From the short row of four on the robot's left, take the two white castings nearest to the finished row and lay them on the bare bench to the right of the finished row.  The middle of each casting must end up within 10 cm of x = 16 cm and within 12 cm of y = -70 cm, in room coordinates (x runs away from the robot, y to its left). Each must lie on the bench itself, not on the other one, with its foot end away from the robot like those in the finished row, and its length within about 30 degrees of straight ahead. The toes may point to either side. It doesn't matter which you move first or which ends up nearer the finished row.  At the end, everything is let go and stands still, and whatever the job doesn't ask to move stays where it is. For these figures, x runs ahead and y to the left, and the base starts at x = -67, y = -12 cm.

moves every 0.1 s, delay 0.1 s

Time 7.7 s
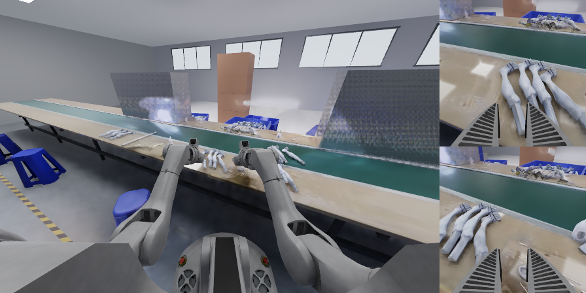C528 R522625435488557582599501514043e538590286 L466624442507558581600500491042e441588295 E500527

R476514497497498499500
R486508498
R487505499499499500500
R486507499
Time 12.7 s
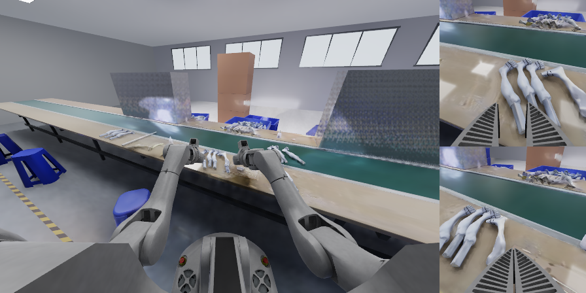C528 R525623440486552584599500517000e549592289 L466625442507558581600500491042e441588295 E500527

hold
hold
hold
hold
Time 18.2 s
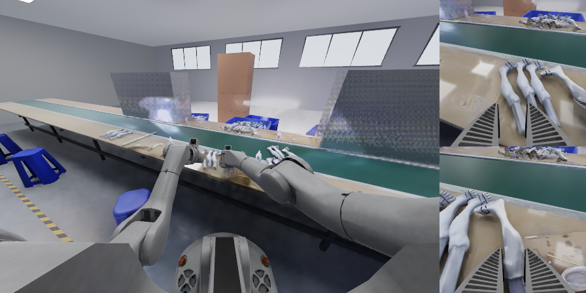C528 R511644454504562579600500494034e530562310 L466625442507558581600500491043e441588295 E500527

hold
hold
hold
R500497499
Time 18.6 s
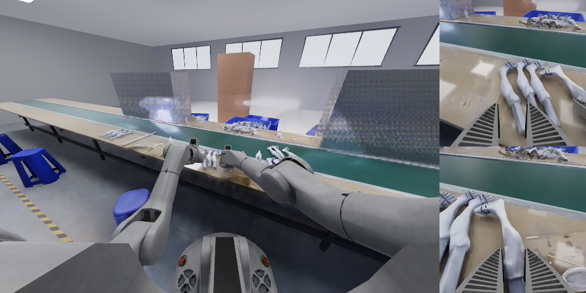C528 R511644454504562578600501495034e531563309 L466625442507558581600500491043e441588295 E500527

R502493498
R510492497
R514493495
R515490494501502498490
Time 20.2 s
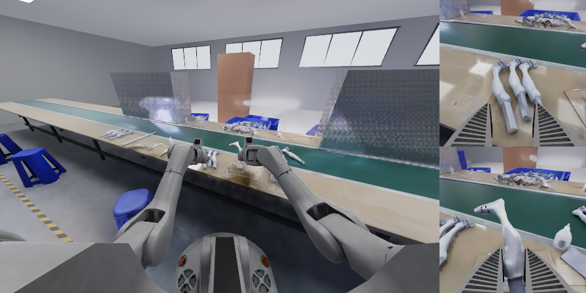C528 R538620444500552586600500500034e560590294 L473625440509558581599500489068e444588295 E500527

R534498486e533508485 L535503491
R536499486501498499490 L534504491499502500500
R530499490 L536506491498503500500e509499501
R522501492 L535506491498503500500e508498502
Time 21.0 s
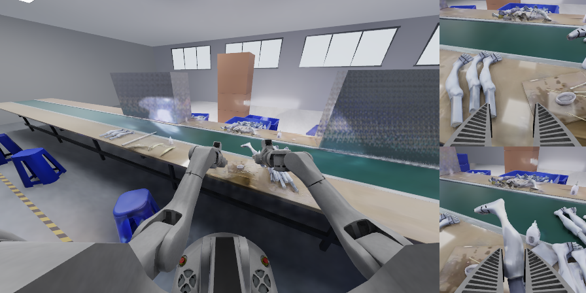C528 R558619436497550587600500504034e577594285 L503629434514561578598501482068e454588296 E500527

R507500497 L522503496e500498503
R502500498 L516503497500502500500e497497504
L511503500
L513502499
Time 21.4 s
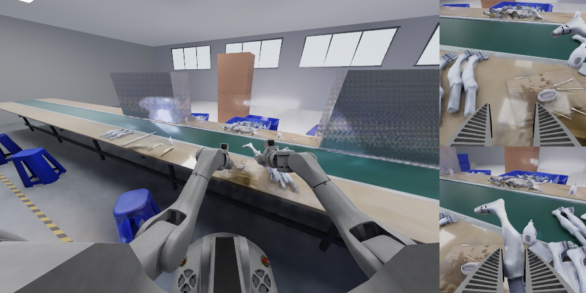C528 R560619436497550587600500504034e579594284 L511631432517562577598500479068e456587296 E500527

L512501499
L510500499500501500500e496497505
L508501499e493497506
L501500502
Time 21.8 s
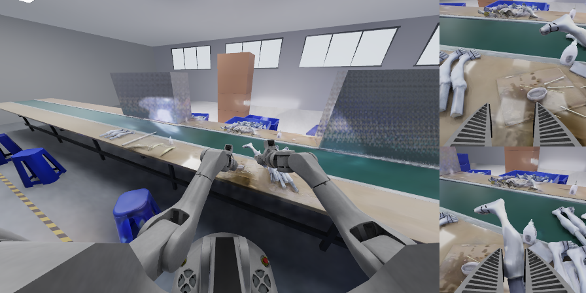C528 R560619436497550587600500504034e579594284 L516631430518562576597500478068e457586297 E500527

L504500501
L507500500
L508500500
L505499500e494497505
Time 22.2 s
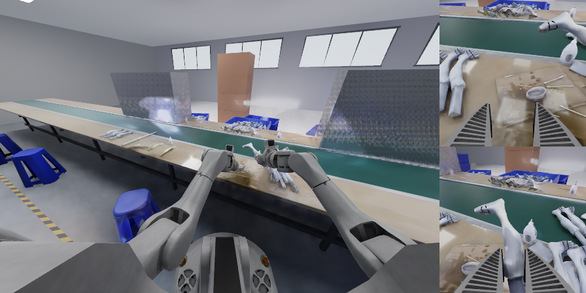C528 R560619435497550587600500504034e579594284 L517632430517562576598500478068e457586298 E500527

L503499501e492497505
L495498504
L499498502
L500498501
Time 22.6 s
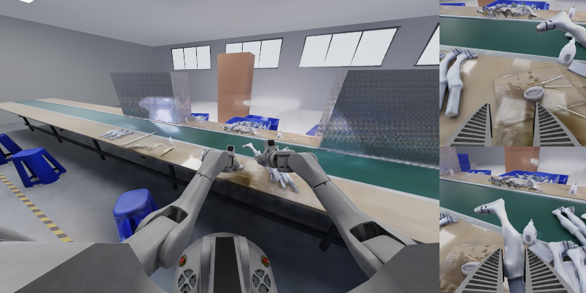C528 R560619435497550587600500504034e579594284 L518632430517562576598500478068e455585299 E500527

L501498501
L501498501
hold
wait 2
L501502502500501500475
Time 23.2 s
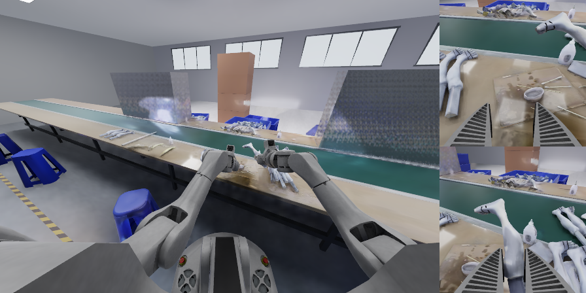C528 R560619435497550587600500504034e579594284 L518632430517562577598500478068e455585299 E500527

L502504503500501500475
L502507503500500500490
L502507503
L503506504e496495507
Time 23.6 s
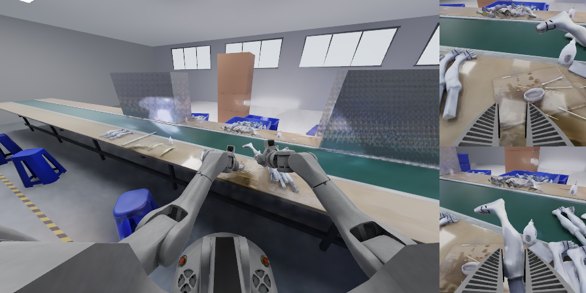C528 R560619435497550587600500504034e579594284 L519634432517562577597500478042e455584300 E500527

L503506504e495494508
L497506506
L499506505
L502506503
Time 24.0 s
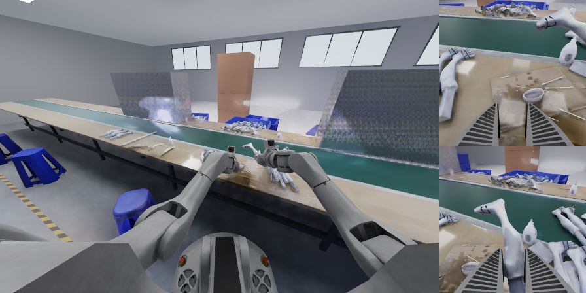C528 R560619435497550587600500504034e579594284 L520635433518562577597500478042e454582302 E500527

L503506503
L503506503
L502505503
L502506503e497494507
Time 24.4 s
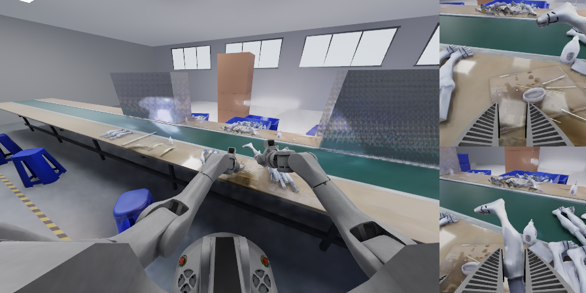C528 R560619435497550587600500504034e579594284 L521638435518562577598500478042e454581303 E500527

L502506504e496493508
L495506506
L497506505
L500507504
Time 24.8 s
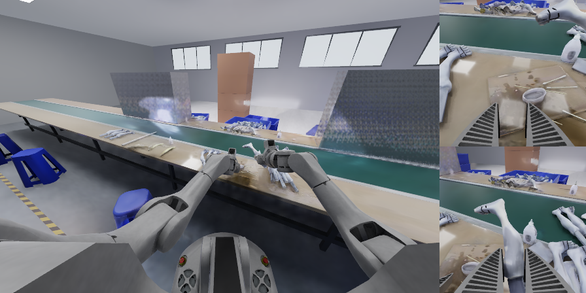C528 R560619435497550587600500504034e579594284 L521640436517562577597500478042e454579305 E500527

L501507504
L502506503
L501505502
L501504501
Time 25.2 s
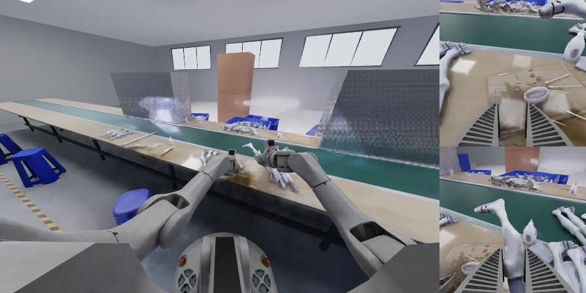C528 R560619435497550587600500504034e579594284 L521642438518562577598500478042e454578306 E500527

L501504500
L500504499
L500504499e496496504
L500505499e496496504
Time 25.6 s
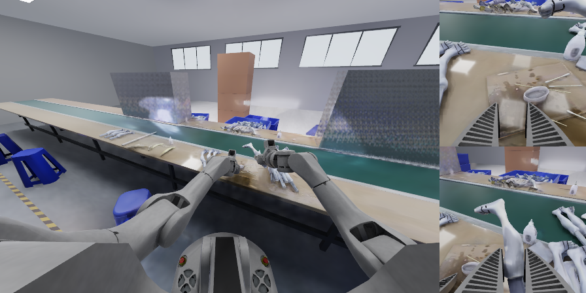C528 R560619435497550587600500504034e579594284 L522643437518562577597500477042e455577307 E500527

L494504503
L497504501
L499504500
L500505500
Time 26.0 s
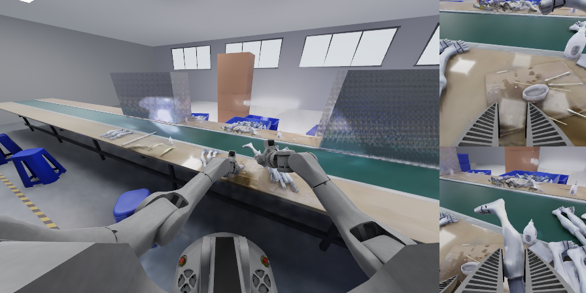C528 R560619435497550587600500504034e579594284 L521644438518562577597500478042e454576307 E500527

L500505499
L500505498
L500505498
L500505498
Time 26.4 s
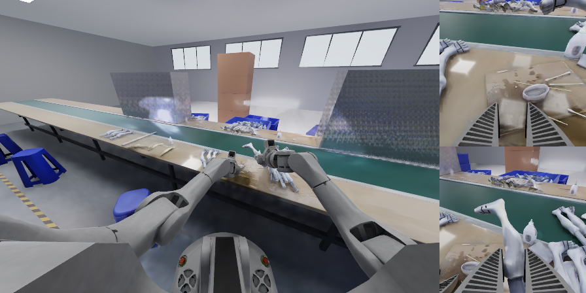C528 R560619435497550587600500504034e579594284 L522645438518561577598500478043e454576308 E500527

L499505498
L499505498
L500505498
L500500500500500500500
hold
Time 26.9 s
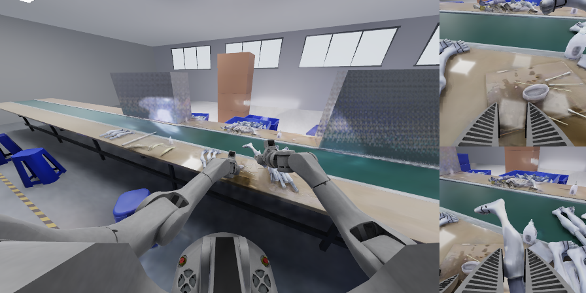C528 R560619435497550587600500504034e579594284 L522645438518561577598500478043e454576308 E500527

hold
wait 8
L501502500
L500504500
L500504499500501500500
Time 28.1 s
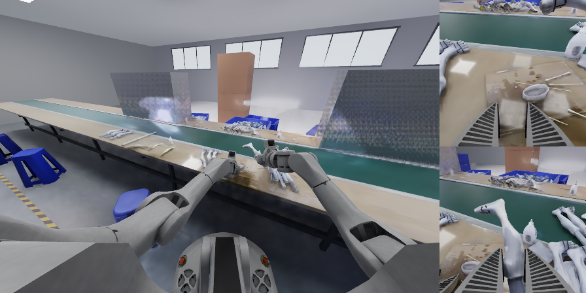C528 R560619435497550587600500504034e579594284 L522645438518561577598500478043e454576308 E500527

L500503498500503500500
L499503497500506501500
L498503496499507501500
L497503497499507501500
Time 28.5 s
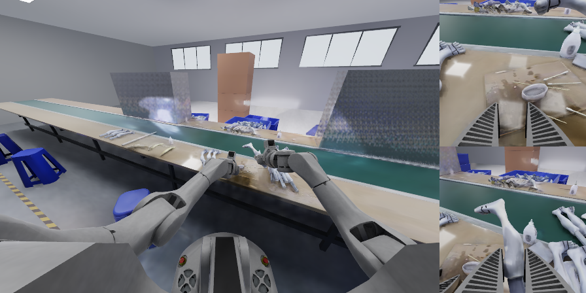C528 R560619435497550587600500504034e579594284 L522645438523560576596500471043e451576308 E500527

L497503497500508501500
L497503496500508500500
L496504496499508500500
L496504497499508501500
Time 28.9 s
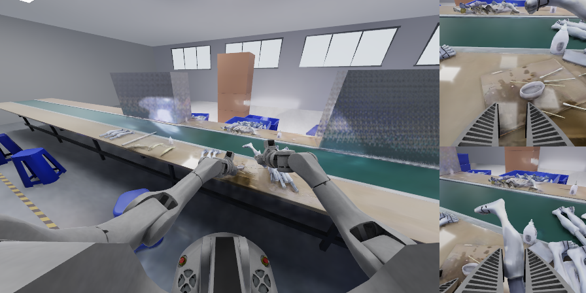C528 R560619435497550587600500504034e579594284 L522645437531560574592500461043e446576308 E500527

L497503497499508501500
L497503497499508501500
L496503497500507501500
L496503499500504501500
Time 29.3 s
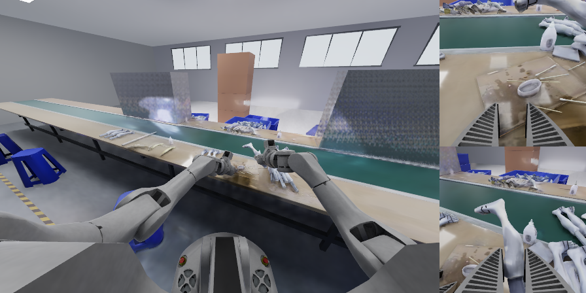C528 R560619435497550587600500504034e579594284 L523645436539560569587500451043e441574309 E500527

L496503500
L496503500
L496503500
L497503500
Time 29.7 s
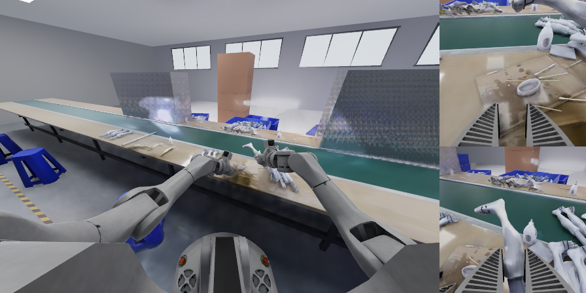C528 R560619435497550587600500504034e579594284 L522645435541560568586500449043e440573310 E500527

L497503500
L497503500
L497503500
L497504500
L497505500
L497504499500501501500
L496504499500503501500
L496504498499506501500
L496504498499507500500
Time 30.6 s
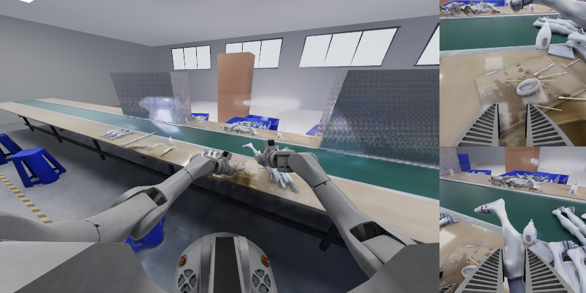C528 R560619435497550587600500504034e579594284 L522645435544560566583500445043e438572310 E500527

L495504498500507501500
L494504498500506501500
L494504498499506501500
L494504499500506501500
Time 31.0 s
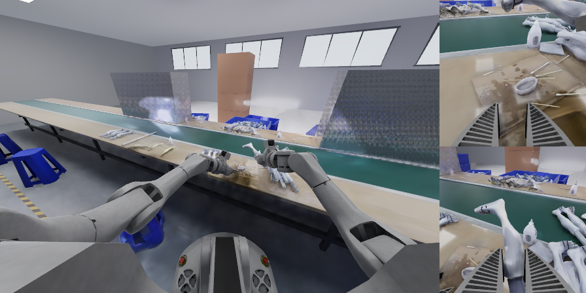C528 R560619435497550587600500504034e579594284 L522645434551560561577499437043e436569312 E500527

L495504500500503501500
L495504501
L495504500
L496504500
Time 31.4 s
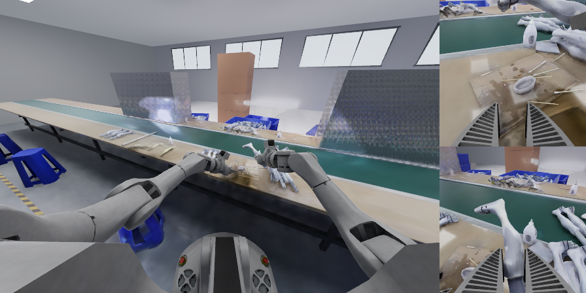C528 R560619435497550587600500504034e579594284 L522645434553560560575500434043e435567313 E500527

L496504500
L496505500
L497504500
L497504500
L497504499500502501500
L497504498500505501500
L497504497499507501500
L497504497499507501500
L497504497499507501500
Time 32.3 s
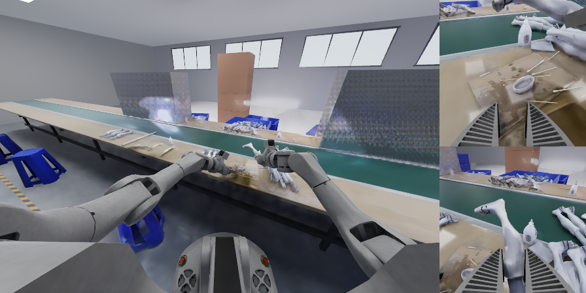C528 R560619435497550587600500504034e579594284 L522645433557560555569500428043e436564315 E500527

L498504496500508501500
L498504497500508501500
L498504497499507501500
L498498497499504501500
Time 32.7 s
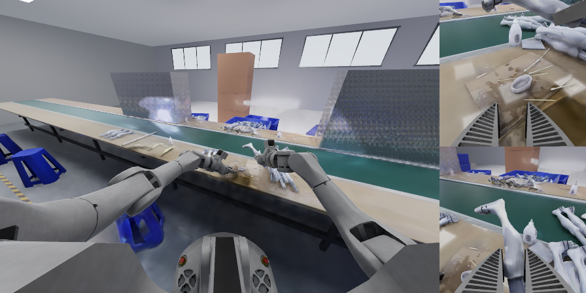C528 R560619435497550587600500504034e579594284 L522645432563560549561500421043e436560318 E500527

L498492498
L498493499
L499496501
hold
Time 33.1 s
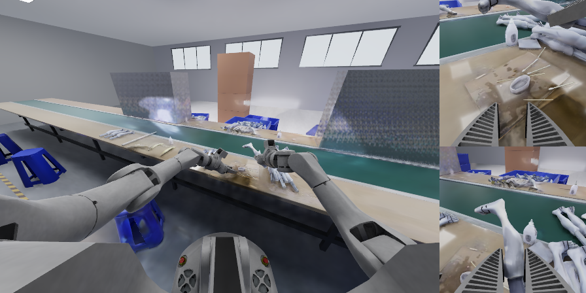C528 R560619435496550587600500504034e579594284 L521643432563562547560500420043e436559318 E500527

L500498501
L500498501
L501498501
L501498501
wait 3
L496483501500497500500
L492468502500494500500
L483478502500489500500
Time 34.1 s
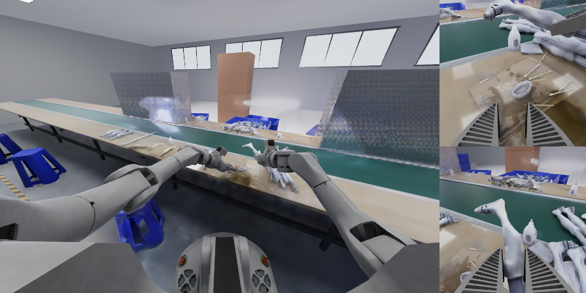C528 R560619435496550587600500504034e579594284 L521638433562561550563500422043e433560317 E500527

L477493502499485501500
L477503499498484501500
L479502499499484501500
L480504499499484501500
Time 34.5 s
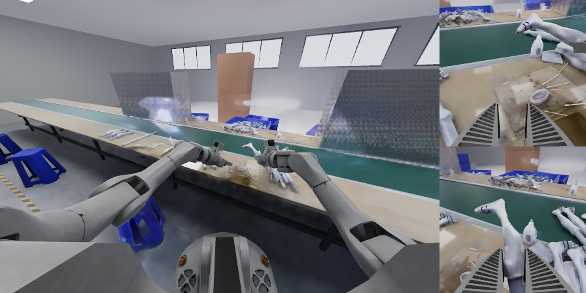C528 R560619435496550587600500504034e579594284 L510631436547560564580501440043e427568311 E500527

L482505498498485500500
L483506498498485500500
L483506499499484500500
L484506499499485500500
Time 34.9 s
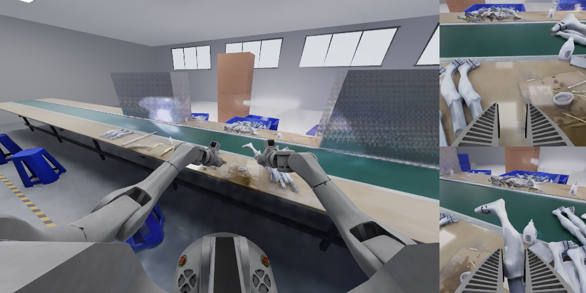C528 R560619435496550587600500504034e579594284 L502631438533561572591500458043e429574306 E500527

L485507499499486500500
L493505498499491500500
L494505498499493500500
L489503500499491500500
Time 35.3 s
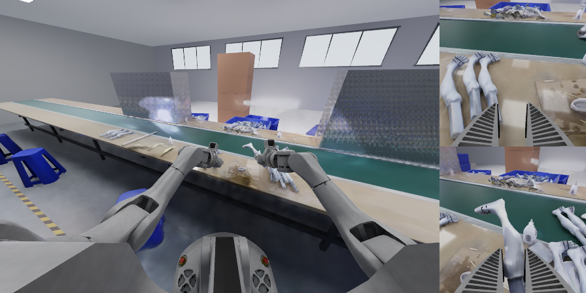C528 R560619435496550587600500504034e579594284 L495632439519561577597500476043e435580303 E500527

L489504500499491500500
L494505499499494501500
L494505499499495501500
L493504500500495500500
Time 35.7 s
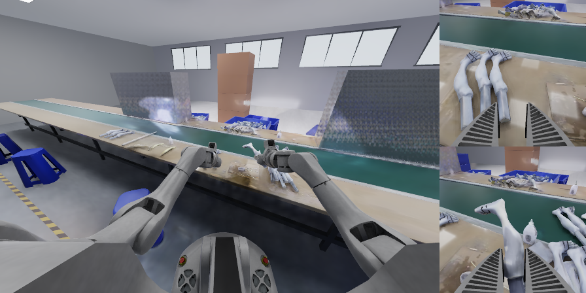C528 R560619435496550587600500504034e579594284 L492633439511562578599500486043e439581302 E500527

L493504500500495500500
L492503501500495501500
L493502502500495501500
L495502501500497500500
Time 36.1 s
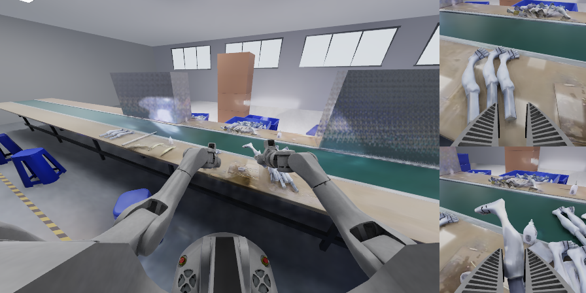C528 R560619435496550587600500504034e579594284 L489634440505562578600500493043e441582302 E500527

L498500501
Le504502498
Le504503498
L502503497
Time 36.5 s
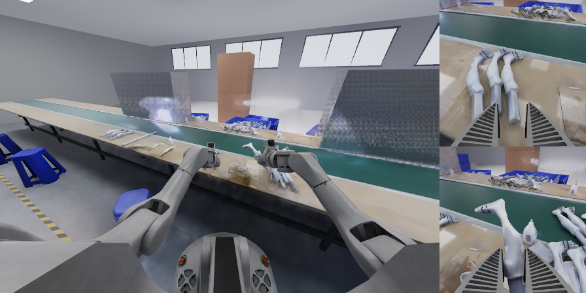C528 R560619435496550587600500504034e579594284 L488633440505562579600500494043e442582302 E500527

L500503497
L500502499
hold
hold
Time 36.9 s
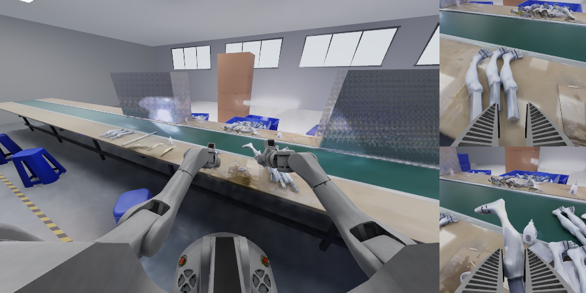C528 R560619435496550587600500504034e579594284 L488634440505562578600500494043e443583301 E500527

hold
hold
hold
L501511501500498500494
L502522503500496500494
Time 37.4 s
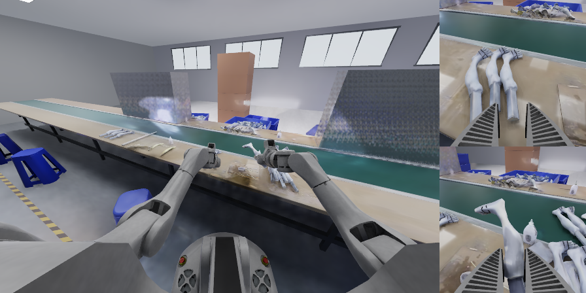C528 R560619435496550587600500504034e579594284 L488635440504562578600500494042e443583301 E500527

L503521505500497500500
L503515507
L503506512
L503503514
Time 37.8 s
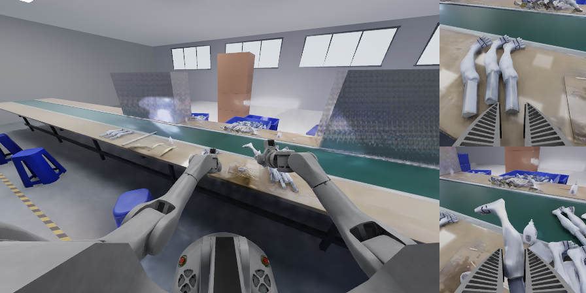C528 R560619435496550587600500504034e579594284 L489644441502563577600500497037e446582303 E500527

L502499511
L502497510
L502496511
L502496511
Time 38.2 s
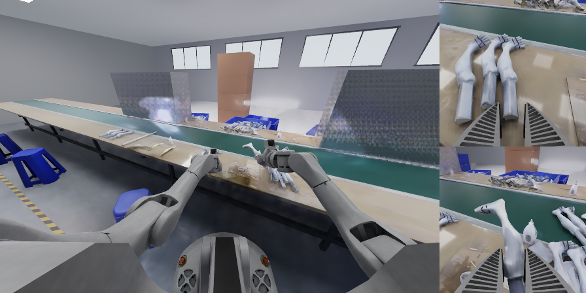C528 R560619435496550587600500504034e579594284 L490645445502563577600500498037e447579306 E500527

L501496510
L501496508
L501497508
L502497508
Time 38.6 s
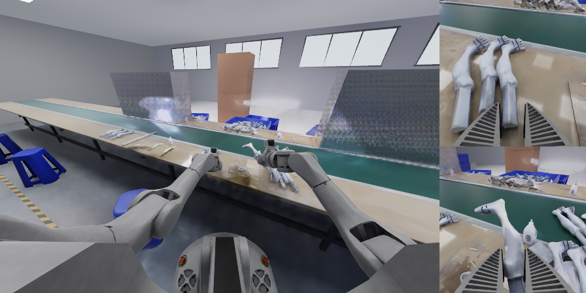C528 R560619435496550587600500504034e579594284 L490645448502563578600500498037e448576308 E500527

L501497506
L501497504501500500463
L500497503501500500463
L500497502501500500478
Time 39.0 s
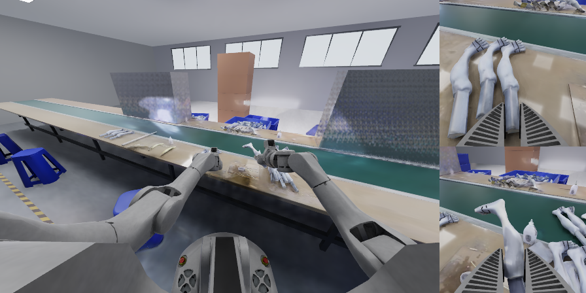C528 R560619435496550587600500504034e579594284 L490645449502563578600500498023e449574310 E500527

L500497502501500500478
L500497502501500500478
L500497502
L500498502
hold
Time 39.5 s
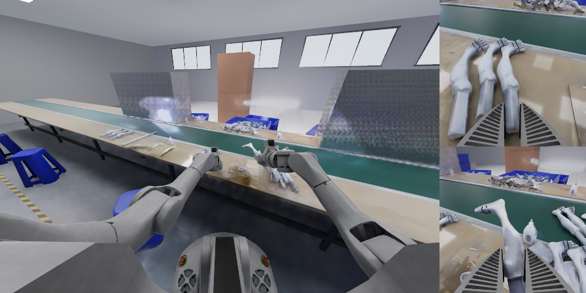C528 R560619435496550587600500504034e579594284 L491645449502562578600500497022e449574309 E500527

hold
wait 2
L501495497
L503491495
L505489492
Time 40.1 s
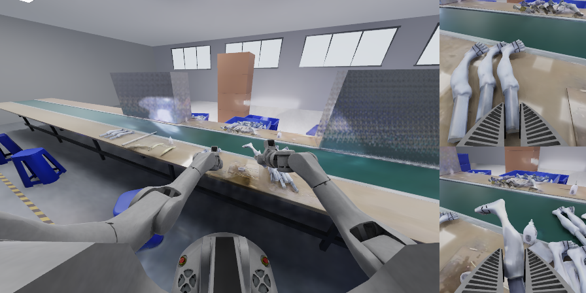C528 R560619435496550587600500504034e579594284 L491642449502561579600500497022e449575309 E500527

L506487491
L509480492501500499490
L510476492503500499490
L516476490504501499490
